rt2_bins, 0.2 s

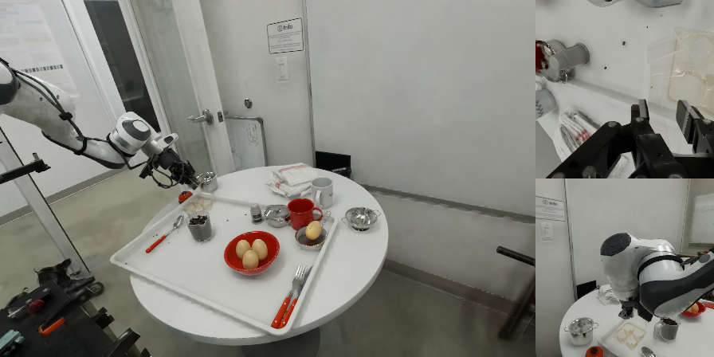R 681 229 138, 22 -54 -81, -5 83 -56, 29. Camera 139 -559 585, 70 55 -46, 56 -82 -14

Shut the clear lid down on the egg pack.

0 128 129 128 126 128 128 55
